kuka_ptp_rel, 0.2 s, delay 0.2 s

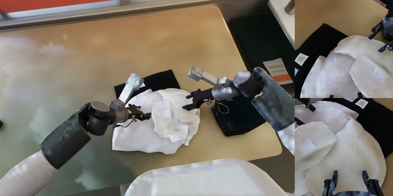R joints 14 52 -24 -103 22 51 53, 393 -168 82, 17 58 -80, 81 -54 -22, 51. L joints -38 48 61 -113 -73 52 8, 380 29 91, 26 -56 -79, -75 -63 20, 51. Camera 116 58 840, 39 -7 -92, -17 -98 0

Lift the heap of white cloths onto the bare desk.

R: PTP_REL {A1 -0.13, A2 0.01, A3 0.10, A4 -0.14, A5 -0.02, A6 0.09, A7 -0.04}
R: GRIP(50.8)
L: PTP_REL {A1 -0.07, A2 -0.08, A3 -0.06, A4 -0.01, A5 -0.12, A6 0.15, A7 0.09}
L: GRIP(50.7)
